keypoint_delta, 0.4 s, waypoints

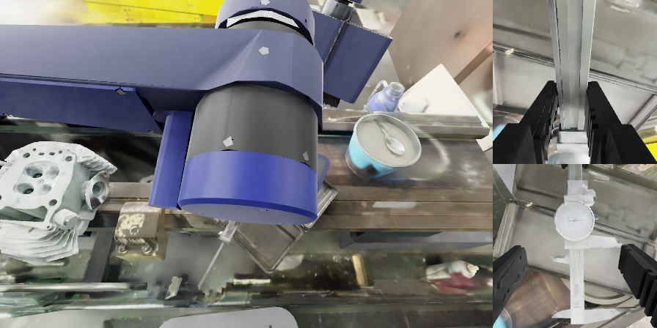R 91 289 260, -20 92 -33, -89 -3 46, 56. L 39 349 168, 9 98 19, -89 -1 46, 14. Base. Head -6 60. Camera 491, 6 86 50, 100 -7 0

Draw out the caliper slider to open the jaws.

R500500501504501497495500499 L500500500513501494487500507 B502496523 E501500
